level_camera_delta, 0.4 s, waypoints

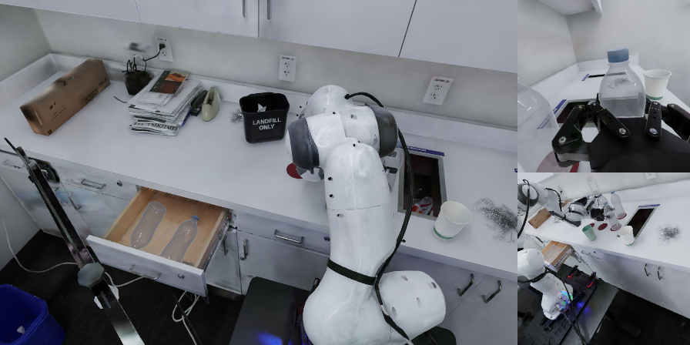R 458 760 820, 97 7 -22, -22 11 -97, 71. Camera 893, 0 70 71, 100 0 0

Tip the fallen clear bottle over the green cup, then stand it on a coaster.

R499501501500499500516
